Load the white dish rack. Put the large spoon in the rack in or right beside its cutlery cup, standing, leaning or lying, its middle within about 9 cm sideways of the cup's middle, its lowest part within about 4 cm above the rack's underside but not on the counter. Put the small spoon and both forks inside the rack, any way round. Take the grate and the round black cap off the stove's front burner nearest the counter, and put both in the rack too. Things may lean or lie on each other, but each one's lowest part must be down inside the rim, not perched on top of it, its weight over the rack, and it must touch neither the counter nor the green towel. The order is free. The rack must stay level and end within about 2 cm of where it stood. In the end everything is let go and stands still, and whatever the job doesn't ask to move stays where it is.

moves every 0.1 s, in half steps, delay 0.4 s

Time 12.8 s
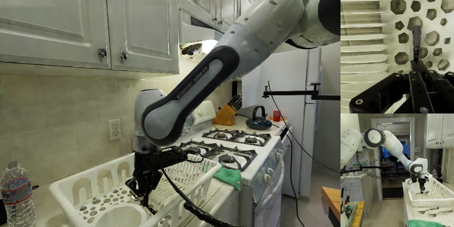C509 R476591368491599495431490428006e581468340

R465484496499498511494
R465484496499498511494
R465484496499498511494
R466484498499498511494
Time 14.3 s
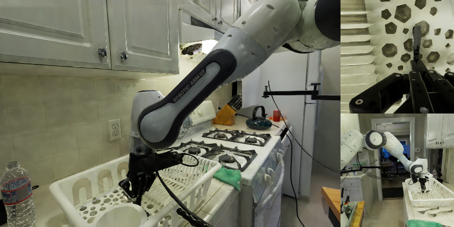C509 R471591367486599495432487428006e580470340

R504498499
R504498499
R504498499
R504498499
R504498499500498500515
R504496499500498500515
R504494499500500500515
R506492500500500500506
R514452507497500500500
R523414514494498502500
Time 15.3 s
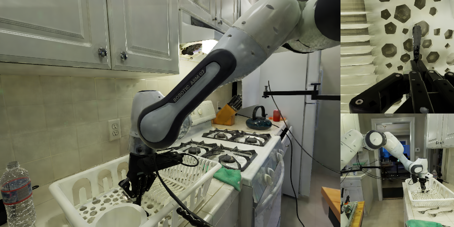C509 R471591367485599495432486428010e580470340

R547396541488496505500
R568392565483494507500
R580414576483492507500
R583438576484492506500
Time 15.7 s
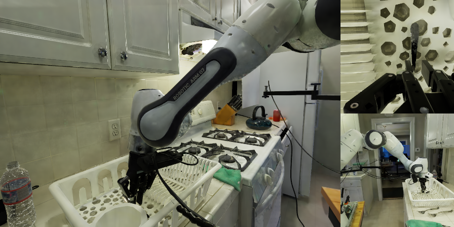C509 R470588367485599495433486428021e581468341

R575458564486494505500
R567468555487494506500
R563472554487494506500
R560472554487494506500
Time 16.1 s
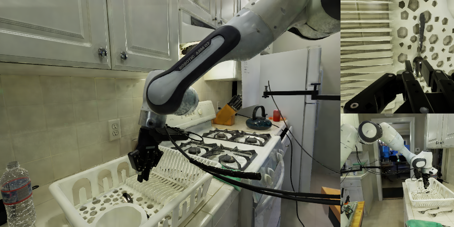C509 R476573378480597487435477427021e588460346

R561470558487494506500
R561468564487494506500
R558468563487494506500
R558470563487494506500
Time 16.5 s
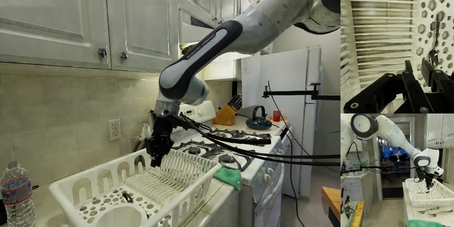C509 R485568389477595480438470427021e595455351

R557470565485494508500
R552472566485494508500
R551476570485494508500
R547478575485494508500
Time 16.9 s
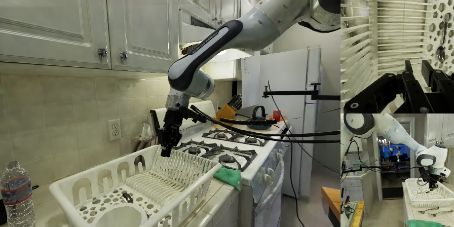C509 R494564399474593473442463428021e601453356

R543482574487494509500
R542498578487494509500
R539516581485494508500
R533532580485494508500
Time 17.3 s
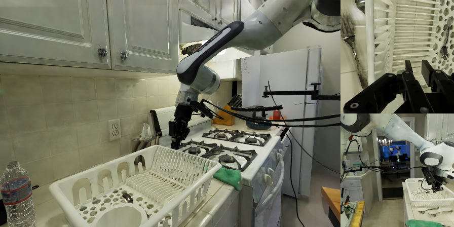C509 R503560409472590466445456429021e605452361

R525556577484494509500
R518574572482494510500
R511584565481494509500
R497596548483494507500
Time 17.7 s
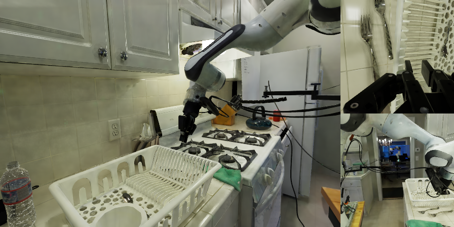C509 R512557419468586460450449430021e608453366

R485600534484494509500
R474598522485494508500
R475576517488496505500
R475564508490496504500
